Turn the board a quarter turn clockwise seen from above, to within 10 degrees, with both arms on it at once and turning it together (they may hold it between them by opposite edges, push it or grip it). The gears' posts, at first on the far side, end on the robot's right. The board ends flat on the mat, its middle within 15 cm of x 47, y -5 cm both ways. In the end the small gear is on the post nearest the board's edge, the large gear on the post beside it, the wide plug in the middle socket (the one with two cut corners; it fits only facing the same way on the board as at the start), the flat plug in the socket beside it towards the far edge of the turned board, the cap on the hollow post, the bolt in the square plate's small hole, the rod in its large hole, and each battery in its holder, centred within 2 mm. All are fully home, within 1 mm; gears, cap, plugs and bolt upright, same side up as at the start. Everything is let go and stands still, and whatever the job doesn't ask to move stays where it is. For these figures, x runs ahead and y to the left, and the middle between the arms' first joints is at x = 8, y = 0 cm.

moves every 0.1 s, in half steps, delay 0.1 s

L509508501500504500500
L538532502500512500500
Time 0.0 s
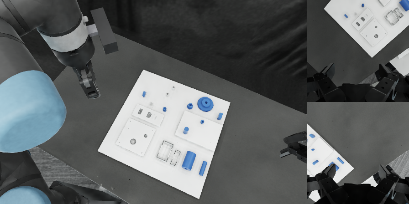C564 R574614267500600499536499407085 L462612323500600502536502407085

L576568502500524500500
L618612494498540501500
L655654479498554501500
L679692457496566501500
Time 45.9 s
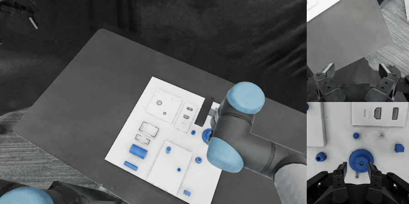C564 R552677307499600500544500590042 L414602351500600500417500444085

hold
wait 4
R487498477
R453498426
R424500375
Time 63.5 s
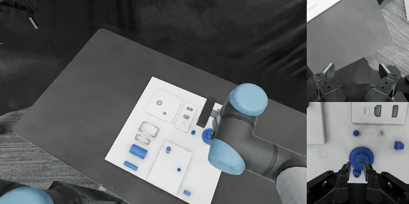C564 R548677309500600501544499590028 L414602351500600500417500444085

R415502534
R453504517
R477504507
R490504502
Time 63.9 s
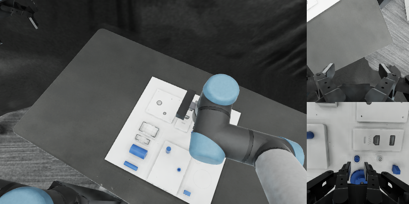C564 R538677313500600501544499590028 L414602351500600500417500444085

R496504500
R498502501
hold
hold
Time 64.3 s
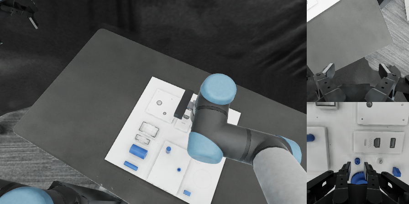C564 R538677313500600500544500590028 L414602351500600500417500444085

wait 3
R502516499
R500546500
R500560500
R499554498
R501540497
R501524497
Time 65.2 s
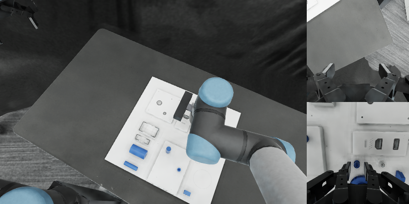C564 R538683314500600500544500590028 L414602351500600500417500444085

R501512497
R499506498
R499504498
hold
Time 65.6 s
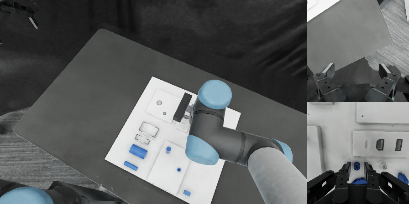C564 R538684314500600500544500590028 L414602351500600500417500444085

hold
hold
hold
hold
R500498500500500500473
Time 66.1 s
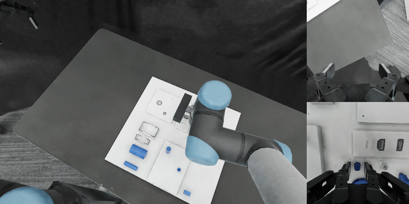C564 R538685313500600500544500590028 L414602351500600500417500444085

R500498500500500500473
R500498500500500500473
hold
R500498500500500500485
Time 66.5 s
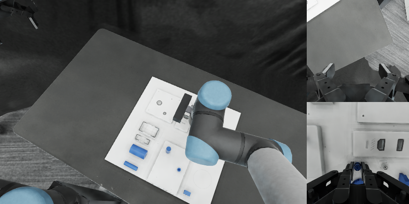C564 R538685313500600500544500590012 L414602351500600500417500444085

R500498500500500500488
R500498500500500500488
R500498500500500500488
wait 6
R501494502
R501488502
R501472502
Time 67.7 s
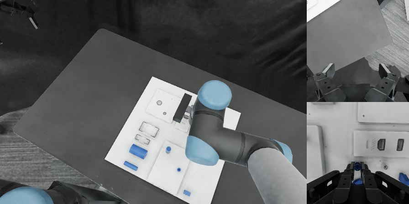C564 R538684313500600500544500590012 L414602351500600500417500444085

R500456500
R503452507
R509450516
R508464514
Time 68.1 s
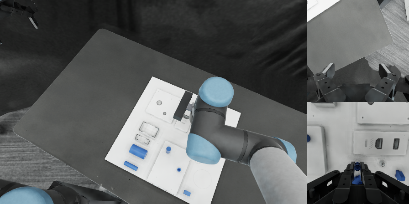C564 R538679314500600500544500590012 L414602351500600500417500444085

R507476512
R505486507
R503494503
hold
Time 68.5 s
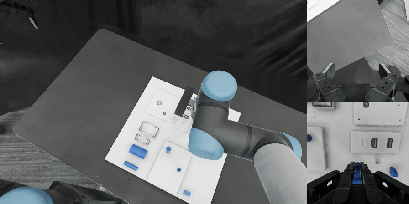C564 R538677315500600500544500590012 L414602351500600500417500444085

hold
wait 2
R510500524
R529500566
R537500587
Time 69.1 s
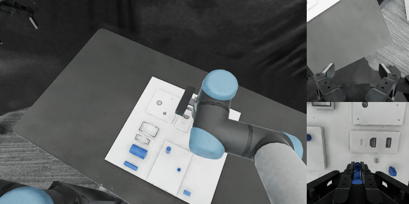C564 R539676317500600500544500590012 L414602351500600500417500444085

R532502575
R523504553
R512504530
R506506515
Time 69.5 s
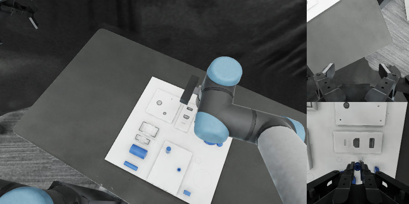C564 R543676326500600501544499590012 L414602351500600500417500444085

R502506506
R499504498
R498502494
R497500493
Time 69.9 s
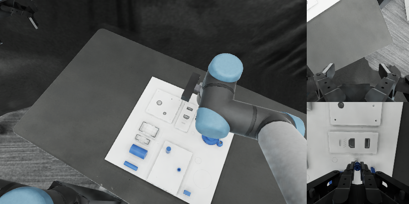C564 R544676327500600500544500590012 L414602351500600500417500444085

R497500493
R498500494
R499498496
hold
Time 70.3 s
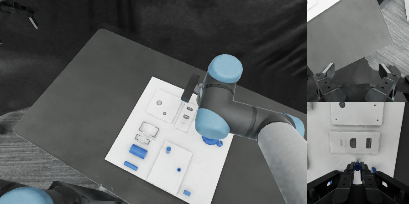C564 R543677326500600500544500590012 L414602351500600500417500444085

hold
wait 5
R499506503
R498514501
R498520501
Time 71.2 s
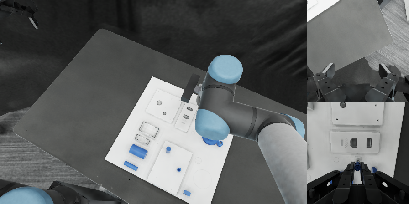C564 R543676326500600500544500590012 L414602351500600500417500444085

R499520498
R499516498
R499512498
R499510496
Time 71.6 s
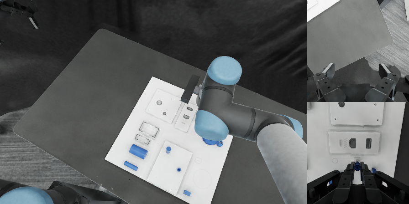C564 R543678326500600501544499590012 L414602351500600500417500444085

R499508496
R499506496
R499506496
R499504498
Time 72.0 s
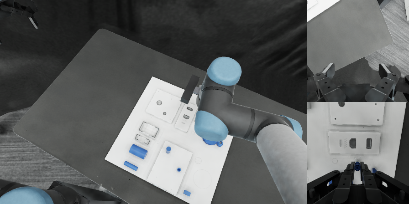C564 R543678326500600501544500590012 L414602351500600500417500444085

hold
hold
hold
hold
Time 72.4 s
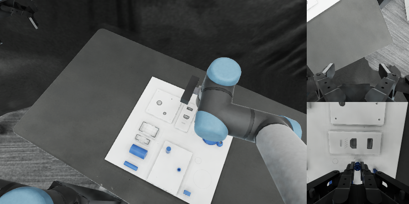C564 R543679326500600500544500590012 L414602351500600500417500444085

hold
R498500501
R498502501
R500504500
R500506500
R500508500
R500508500
R500508500
R498508501
R500508500
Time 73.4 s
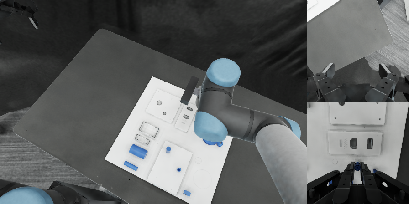C564 R543680326500600500544500590012 L414602351500600500417500444085

R500508500
R500508500
R500508500
R500508500
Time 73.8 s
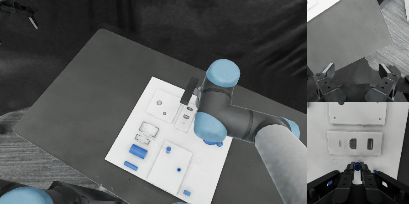C564 R543681326500600500544500590012 L414602351500600500417500444085

R500510500
R499508498
R499506498
R499504498
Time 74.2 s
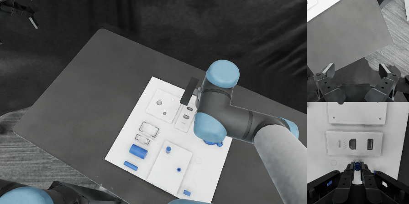C564 R543682326500600500544500590012 L414602351500600500417500444085

hold
hold
R500502500500500500514
R500502500500500500513
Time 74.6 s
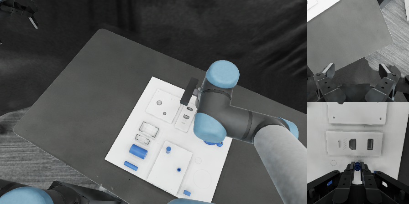C564 R543682326500600500544500590012 L414602351500600500417500444085

R500502500500500500513
R499502498500500500513
R499502498500500500508
hold
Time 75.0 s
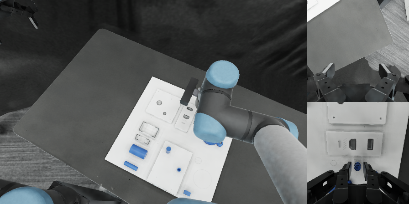C564 R543682326500600500544500590025 L414602351500600500417500444085

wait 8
R501492502
R501486502
R501472502
R501456502
R503456503
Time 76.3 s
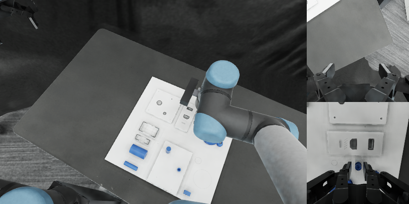C564 R543681326500600500544500590025 L414602351500600500417500444085

R507460506
R507470506
R507480506
R506486504
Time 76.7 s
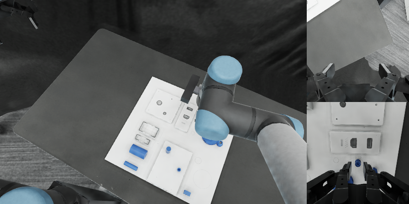C564 R543677326500600500544500590025 L414602351500600500417500444085

R504490505
R503494503
R503496501
hold
